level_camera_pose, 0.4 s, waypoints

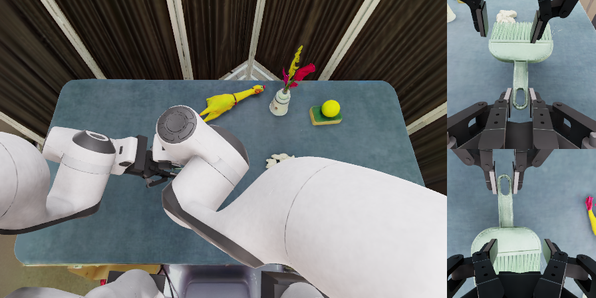R -61 676 235, 4 99 15, 0 -15 99, 59. L -146 719 219, 74 67 0, 1 -1 -100, 20. Camera 835, 1 93 38, 100 -1 0
R485669309504599515500485599059 L463680305574567500501499400020

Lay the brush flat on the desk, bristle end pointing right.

R520679312502600507502493600085 L437688279572569501502500400000
